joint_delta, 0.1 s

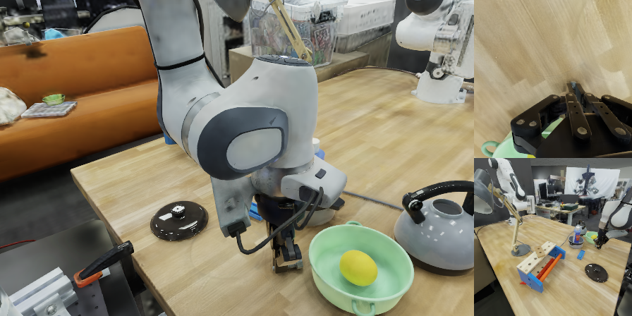R joints -6 22 2 -150 -2 172 20, 418 -31 17, 0 -1 -100, 38 93 -1, 10. Camera 169 -337 451, 43 75 -49, 85 -52 -5

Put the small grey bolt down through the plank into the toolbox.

R532453503443503512532490
